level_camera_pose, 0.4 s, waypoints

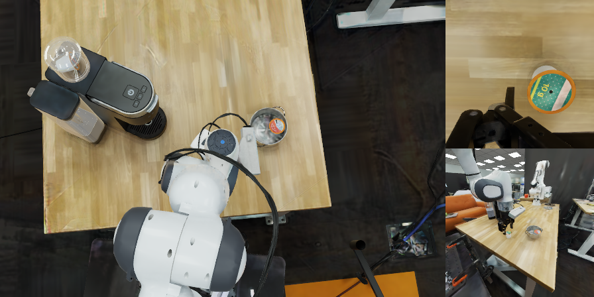R -3 1409 242, 0 100 0, 11 0 -99, 81. Camera 1471, 0 98 21, 100 0 0
R499852310500600500511500401081

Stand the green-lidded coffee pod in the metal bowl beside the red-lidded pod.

R499858311500600500512500401074
